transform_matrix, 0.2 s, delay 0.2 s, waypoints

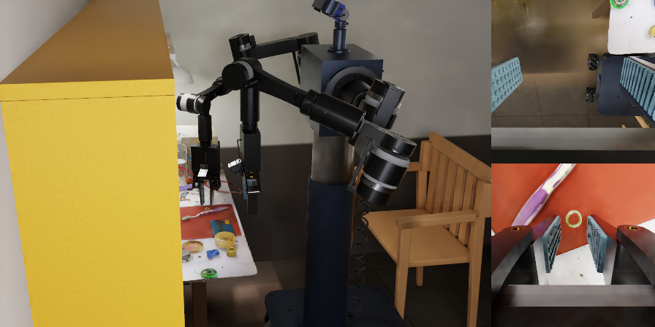R 412 -125 35, -1 -1 -100, 94 -34 0, 25. L 325 434 257, 0 1 -100, 1 -100 -1, 84. Camera 479 1775 866, -10 -93 -34, -99 11 0
right matrix: 0.337 0.942 -0.005 0.412 0.942 -0.337 -0.005 -0.125 -0.007 -0.003 -1.000 0.035; gripper: 0.025
left matrix: 1.000 0.005 -0.002 0.325 0.005 -1.000 0.012 0.434 -0.002 -0.012 -1.000 0.257; gripper: 0.084

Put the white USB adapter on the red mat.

right matrix: 0.078 0.997 -0.006 0.438 0.997 -0.078 -0.007 -0.259 -0.007 -0.005 -1.000 0.055; gripper: 0.027
left matrix: 1.000 0.005 -0.002 0.325 0.005 -1.000 0.010 0.433 -0.002 -0.010 -1.000 0.257
